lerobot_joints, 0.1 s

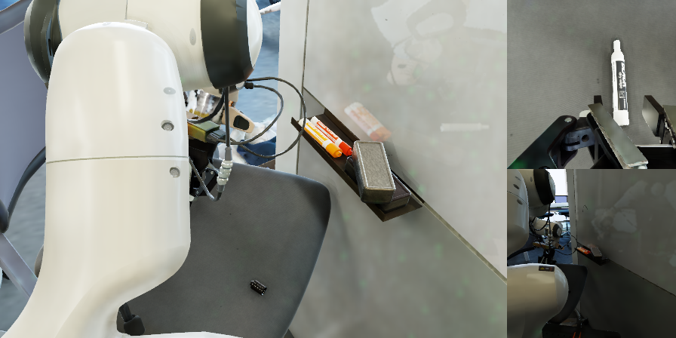R joints 24 42 -8 -94 23 103 21, 491 236 32, -56 15 -81, 27 96 -1, 44. Camera -151 -167 765, 70 27 -66, 36 -93 0
{"j1.pos": 23.6, "j2.pos": 41.9, "j3.pos": -7.6, "j4.pos": -93.6, "j5.pos": 23.2, "j6.pos": 102.8, "j7.pos": 20.6, "grip.pos": 50}

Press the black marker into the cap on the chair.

{"j1.pos": 21.8, "j2.pos": 48.6, "j3.pos": -6.4, "j4.pos": -87.2, "j5.pos": 24.6, "j6.pos": 99.7, "j7.pos": 19.6, "grip.pos": 50}
